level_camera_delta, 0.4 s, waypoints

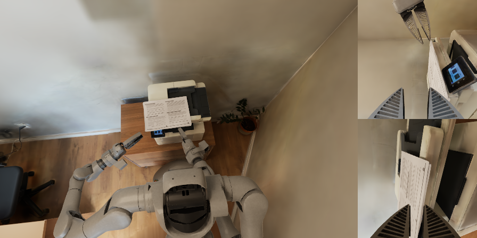R -11 1101 364, -37 42 83, 17 91 -39, 22. L -253 1067 326, 77 0 64, 0 100 0, 42. Camera 1465, -2 93 38, 100 2 0

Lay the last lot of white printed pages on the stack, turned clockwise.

R507477481500500500502 L500500500500500500502
